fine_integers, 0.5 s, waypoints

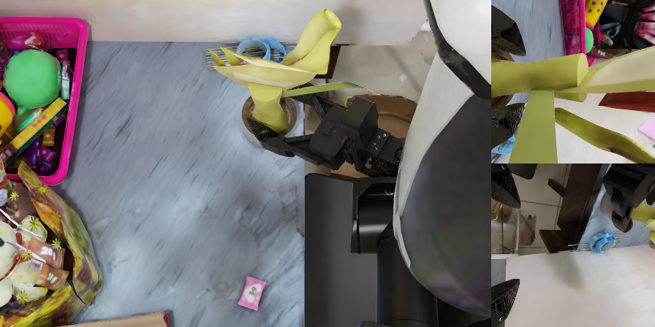R 23 -292 103, 69 -38 -62, 10 -80 59, 92. L 276 -189 78, 91 -35 -22, -34 -94 9, 65. Camera 203 253 967, 8 -35 -93, -98 -22 0
2324,-29209,10317,23822,4316,9114,9240,27645,-18937,7807,22302,-3046,17567,6459

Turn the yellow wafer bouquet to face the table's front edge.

2318,-29210,10316,23811,4332,9130,9240,27659,-18914,7806,22298,-3046,17572,4597
